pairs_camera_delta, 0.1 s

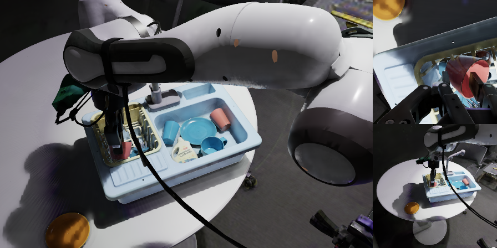R -162 50 838, 2 84 55, -6 -55 84, 29. Camera 772, 0 -65 -76

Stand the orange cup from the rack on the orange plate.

position x=+0 y=+0 z=-1 rotation rx=-0.2 ry=-1.0 rz=-0.3 grip=+1
